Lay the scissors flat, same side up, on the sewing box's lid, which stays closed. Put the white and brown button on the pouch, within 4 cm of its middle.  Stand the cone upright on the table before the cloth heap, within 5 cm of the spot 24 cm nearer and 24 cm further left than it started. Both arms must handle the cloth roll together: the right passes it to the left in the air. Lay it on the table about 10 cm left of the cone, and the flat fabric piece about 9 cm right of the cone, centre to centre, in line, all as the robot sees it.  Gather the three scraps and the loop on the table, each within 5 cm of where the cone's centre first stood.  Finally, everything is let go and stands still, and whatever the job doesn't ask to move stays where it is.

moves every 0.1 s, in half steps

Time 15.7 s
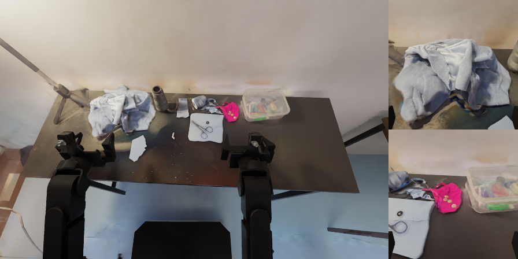C565 R535632308502535594600497499099e545643190 L420630308501533594600500499099e408644191

L522520496488506501480
R504498500 L543542488476512500480
R504498500 L543532492482512500490
R504498500 L543536494480512500500
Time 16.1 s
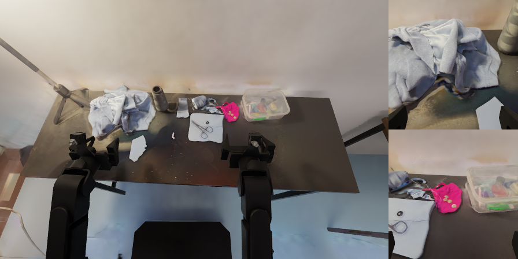C565 R535632308502535594600497499099e545643190 L426637305506545589600501492078e408644192

L551544492474514502500
L542530498482510500500
L546530498482510500500
L553540492476514502500
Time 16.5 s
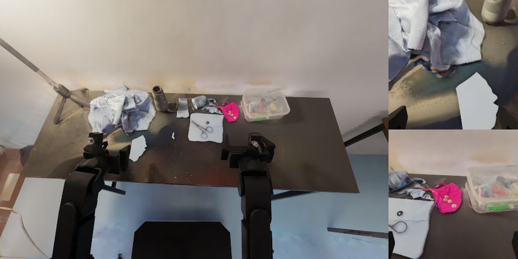C565 R535632308502535593600497499099e545643190 L435644303513560579599501484078e409644194

L546532498482512500500
L534530503486508501500
L528534504488506501500
L530536505488506501500
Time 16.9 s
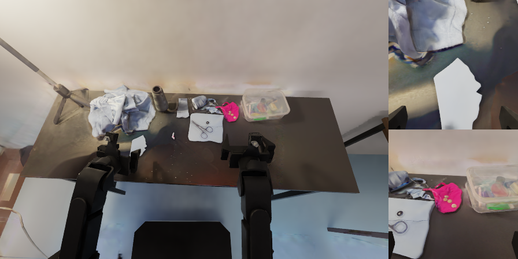C565 R535632308502535593600497499099e545643190 L441651303516567572597500478078e410644197

L524530502488506501500
L513522507494504499500
L505516510
L501518508
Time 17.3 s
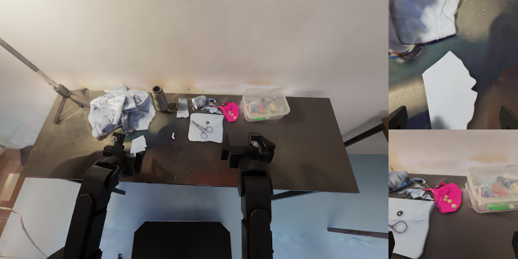C565 R535632308502535593600497499099e545643190 L442656303517570569597500475078e411644198

L501516508
L499514508
L499514510e491498511
L499512510e489498511
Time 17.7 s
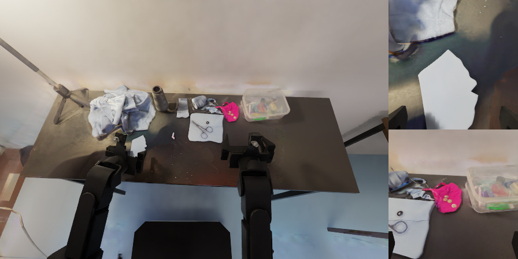C565 R535632308502535593600497499099e545643190 L443659304518570569597499475078e410644198

L498508506
L494504503
L496500504
L496500504
L496500504
L496500504
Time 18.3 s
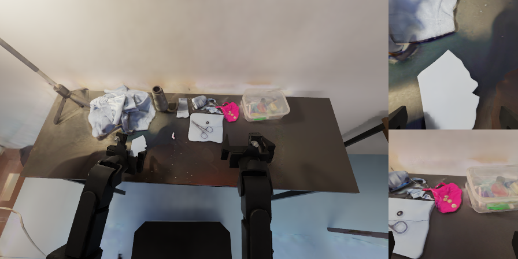C565 R535632308502535593600497499099e545643190 L443659305518570569597500475078e410644199

hold
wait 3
L500506504
L499514506
L499522506
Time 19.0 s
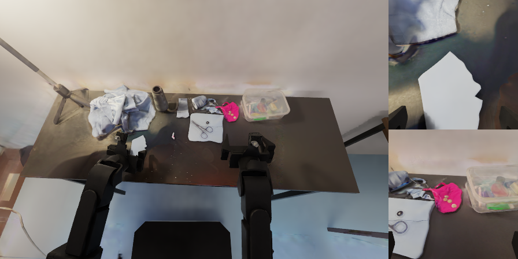C565 R535632308502535593600497499099e545643190 L443661306518570569597500475078e409644200

L499524506
L499524506
L499522506
L500518504
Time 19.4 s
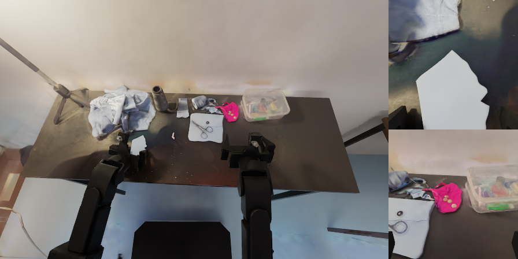C565 R535632308502535593600497499099e545643190 L442664307518569570597499476078e409644200

L500518500
L500522496
L501520494494500503500
L501518494494500503500
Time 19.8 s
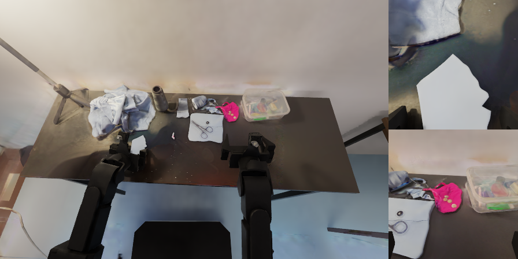C565 R535632308502535593600497499099e545643190 L442664308518569570597499476078e409644201

L503516492
L503516492
L501514492
L503514492
L503514492
L503514492
L503514492
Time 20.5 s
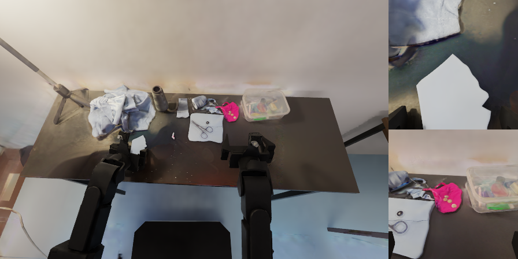C565 R535632308502535593600497499099e545643190 L442664308518569570597500475078e409644201

L501512492
L501510494
L500508496
L502508496498500500495
L500508496498500500495
L500510496498500500492
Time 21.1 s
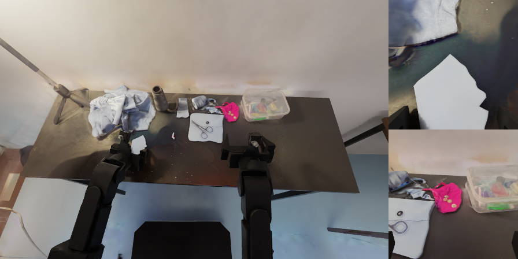C565 R535632308502535593600497499099e545643190 L443664308518569570597500475073e409644201

L498510496498500500492
L496508496496498500492
L494510496496498500492
L492508497498498500492
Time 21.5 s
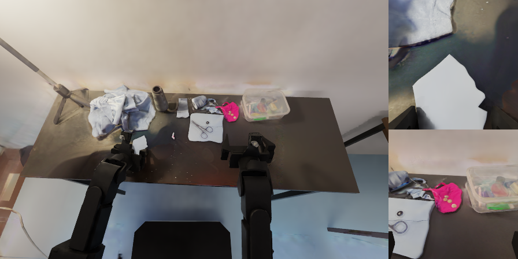C565 R535632308502535593600497499099e545643190 L444664308519570569596500474061e410644202

L492510497498498500492
L492510495498498500492
L492510495498498500492
L494510496498500500492
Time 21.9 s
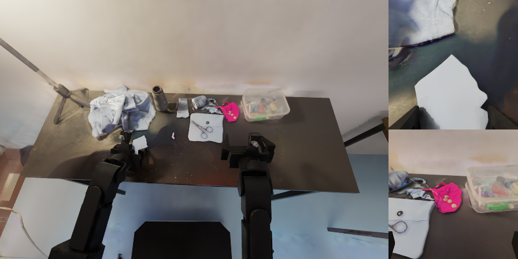C565 R535632308502535593600497499099e545643190 L444664308519569570597500474056e410644201

L494510496498500500492
L494510496498498500495
L494510496498498500506
L496492498
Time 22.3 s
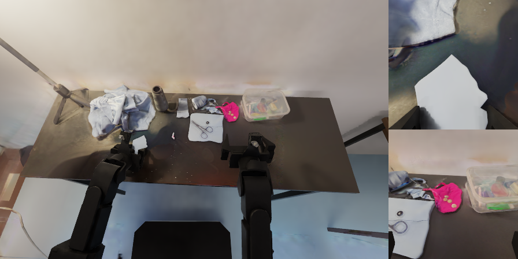C565 R535632308502535593600497499099e545643190 L444664308518570569597500474055e410644202

L496476500
L496452498
L496430498
L498436504508500497500
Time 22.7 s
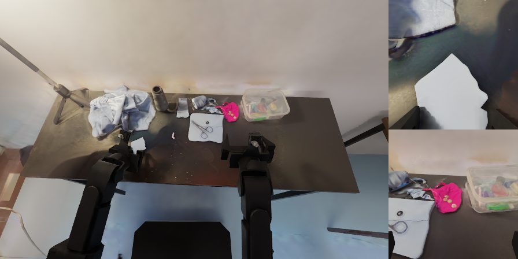C565 R535632308502535593600497499099e545643190 L443661306517574565597500474056e410644202

L499448510512500497500
L497464510510498497500
L497466510510498497500
L497466510510500497500
L497466510510500497500
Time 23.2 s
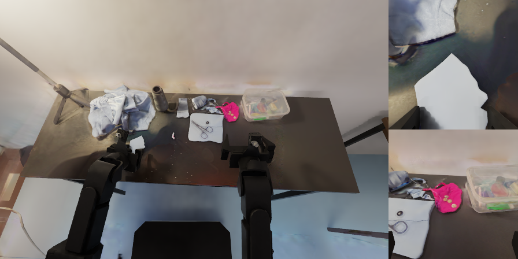C565 R535632308502535593600497499099e545643190 L443659306518573566597500475056e410644202

L497474508506498499500
L498484506
L500490504
L500494502
